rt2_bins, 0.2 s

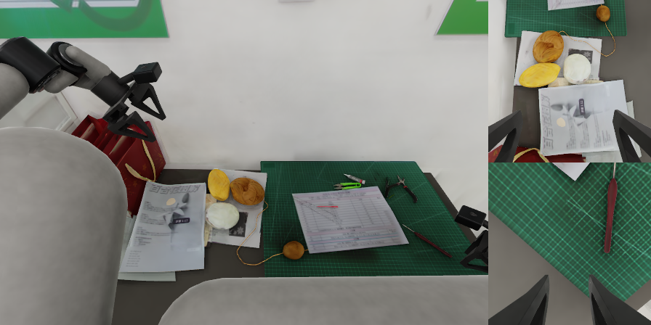R 299 -468 101, 20 18 -96, 67 -74 0, 34. L 503 262 351, -2 -57 -82, -100 3 0, 79. Base. Camera 62 58 678, 70 1 -71, 0 -100 -2

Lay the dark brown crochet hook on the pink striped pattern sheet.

0 128 128 128 128 128 128 159 128 128 128 128 128 128 33 136 127 128
